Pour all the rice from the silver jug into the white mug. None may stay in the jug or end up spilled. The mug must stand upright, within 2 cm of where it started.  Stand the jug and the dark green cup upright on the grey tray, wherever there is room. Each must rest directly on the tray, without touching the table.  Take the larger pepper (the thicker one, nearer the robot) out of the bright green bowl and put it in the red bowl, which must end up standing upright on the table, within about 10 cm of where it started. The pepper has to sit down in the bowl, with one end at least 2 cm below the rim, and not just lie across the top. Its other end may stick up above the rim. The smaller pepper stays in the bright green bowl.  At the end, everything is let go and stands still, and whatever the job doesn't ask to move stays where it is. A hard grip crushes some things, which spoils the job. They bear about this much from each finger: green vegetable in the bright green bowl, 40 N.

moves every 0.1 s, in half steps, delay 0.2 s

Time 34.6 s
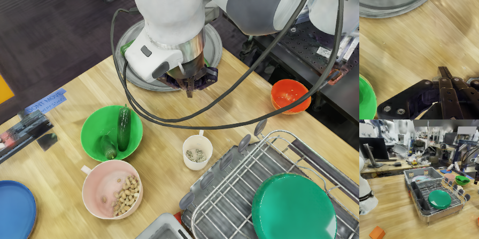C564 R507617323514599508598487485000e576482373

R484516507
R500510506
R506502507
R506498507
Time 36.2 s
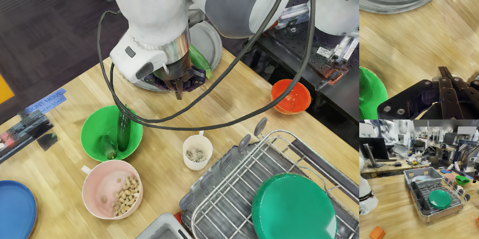C564 R502619323515599507598486485000e574484372

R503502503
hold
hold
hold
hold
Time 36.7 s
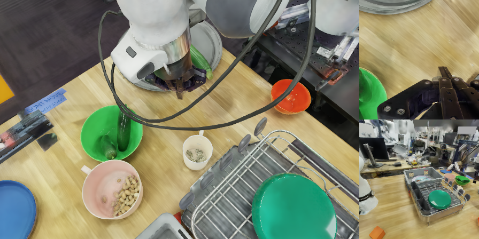C564 R503619323515599507598486485000e574484372

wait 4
R483508495500500500540
R464512492500502500540
R428520486498506495540
R394528479495512491538
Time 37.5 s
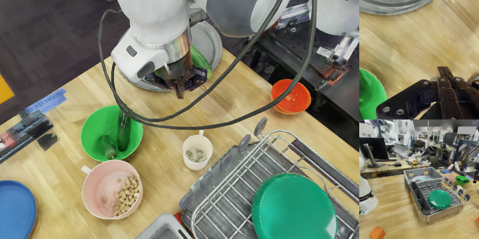C564 R501618323515599507598487484016e572485372

R362536474492520482529
R339542472490526477520
R332546469489528474512
R332550467489528474500
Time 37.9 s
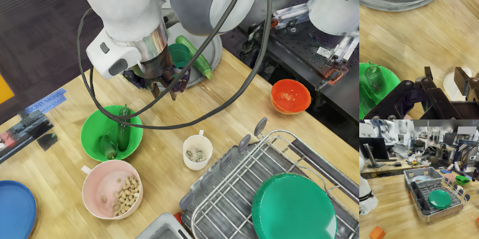C564 R489618322520598502595482476047e565492371

R353562464489522478500
R367572461490520483500
R399574461493514491500
R428572464495512496500
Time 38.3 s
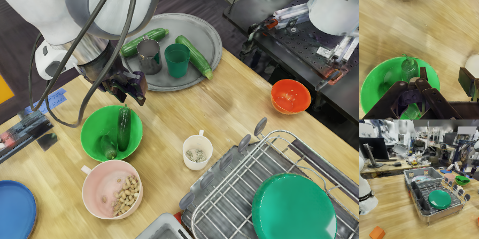C564 R471624320531595495589469467050e552511370

R454554475497510497500
R474536483499508497500
R482520491500508496500
R487512495501508496500
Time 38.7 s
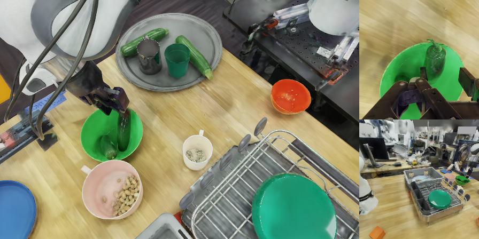C564 R464631316531595492589468466050e546525368

R490512498501508496500
R492514499501508496500
R489514500
R487508499
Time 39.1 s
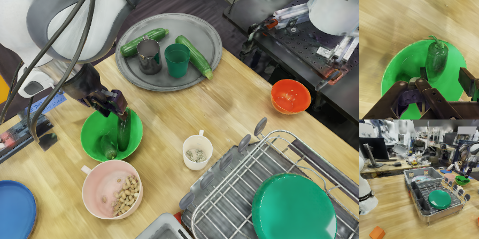C564 R464632316532594492587467465050e545529368

R485498500
R487492499
R492488499
R498492499
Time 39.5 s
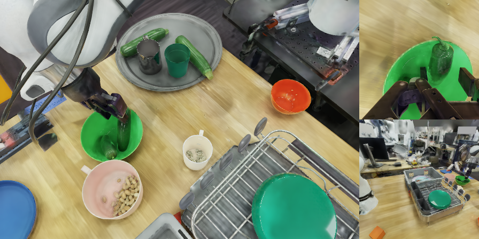C564 R462634316533594491586466463050e545532368

hold
R503502503
R504502506
R505502504
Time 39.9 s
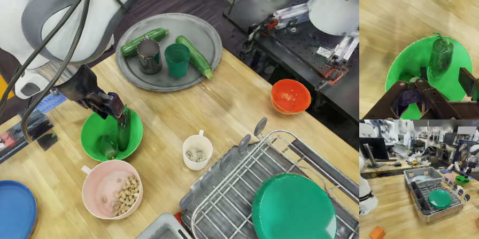C564 R461633315532594490587466463050e544532368

R505502504
R506502502
R504502501
R504500501
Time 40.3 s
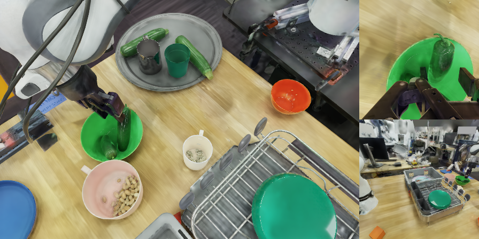C564 R461633315532594491587467463050e544532368

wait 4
R500496500
R509510504499498502500
R518522509
R523540507
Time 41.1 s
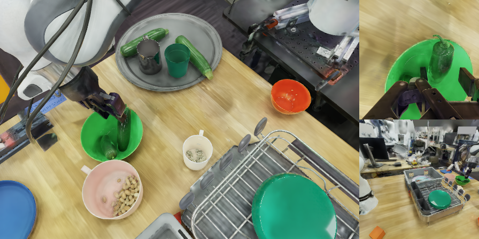C564 R462633315533594491587466463050e545532368

R524550503
R522548500
R516542498497494501500
R508524497497494503500
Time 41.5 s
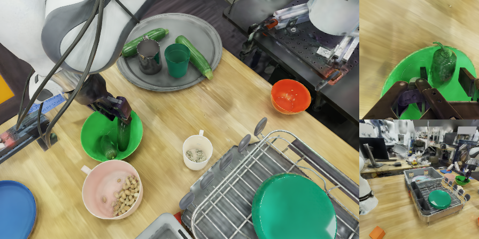C564 R466641316533594492586467462050e545530368

R501512498497494503500
R496504499497494503500
R496502499497496503500
R494500498497496503500
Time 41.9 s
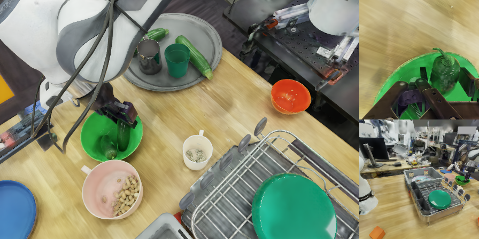C564 R467643316533594493586467462050e545530368

R496500499495496502500
R498500499497496501460
R498500499497496501460
R498500499498498499460
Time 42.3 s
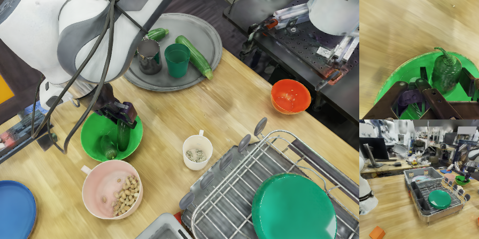C564 R467643316532594492587468464047e545530368

R500500500498500499463
R500500500498500499468
R500500500498500499468
R500500500498500499468
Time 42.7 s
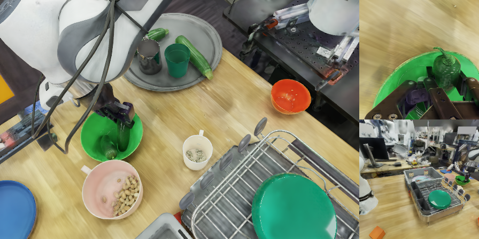C564 R467643316532594492588468465033e545530368

hold
hold
hold
hold
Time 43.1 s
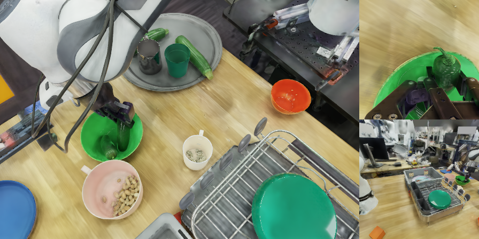C564 R467643316532594492588467465033e545529368

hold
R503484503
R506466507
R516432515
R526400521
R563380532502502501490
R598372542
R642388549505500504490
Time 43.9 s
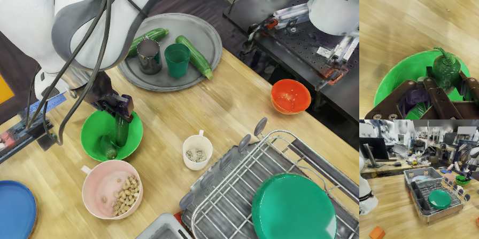C564 R468633318531595491588468465033e548519370

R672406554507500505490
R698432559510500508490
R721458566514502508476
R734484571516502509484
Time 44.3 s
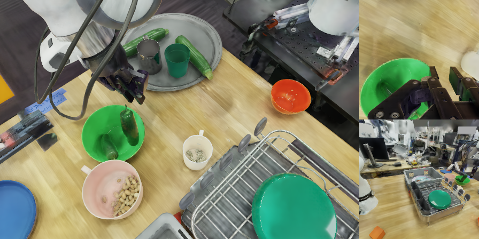C564 R482616321527596492590472466016e560497374

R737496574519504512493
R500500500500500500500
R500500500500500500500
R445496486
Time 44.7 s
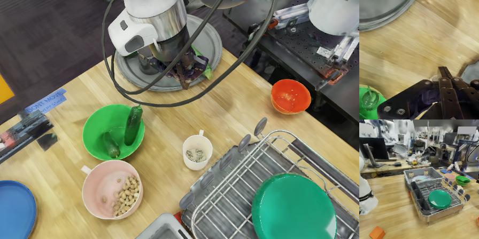C564 R513615329525597498591476467000e575481378

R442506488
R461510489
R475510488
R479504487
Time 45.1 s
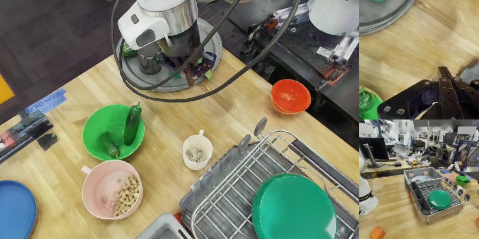C564 R508614328523597497592477467000e578479378

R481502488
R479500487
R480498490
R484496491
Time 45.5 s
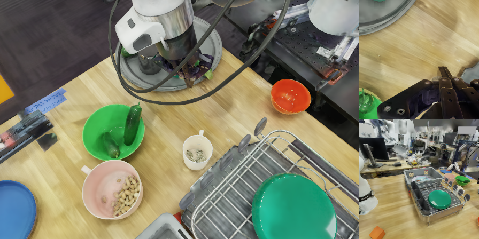C564 R508615328525597497591476467000e576481378

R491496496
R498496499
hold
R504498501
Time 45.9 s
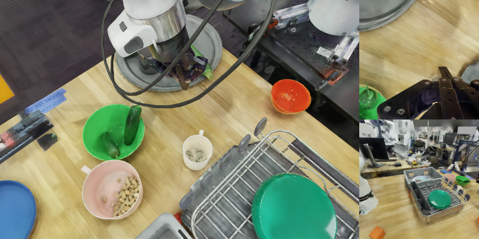C564 R505615327525597497591475467000e574482377

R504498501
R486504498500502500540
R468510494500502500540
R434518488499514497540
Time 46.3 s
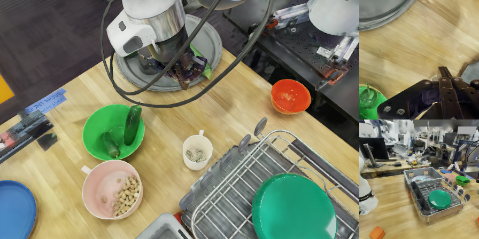C564 R505615327525597497591475466003e573483377

R404526483500526496535
R371530478497546490527
R348532475497562486518
R345532472497568486509
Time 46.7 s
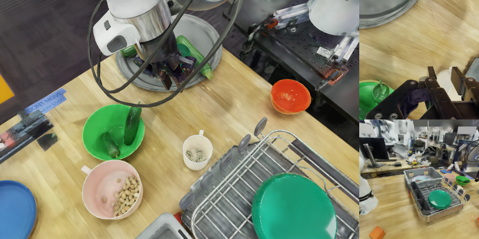C564 R493616325527596492585472456042e566489376

R348534471497568486500
R375548467498556488500
R403558463497546490500
R443566464500532494500
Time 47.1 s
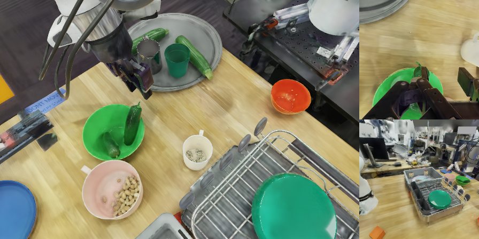C564 R475619323528594481569467436047e557500375

R477568467502522494500
R490548477501514496500
R492528482503512499500
R489510485502510501500
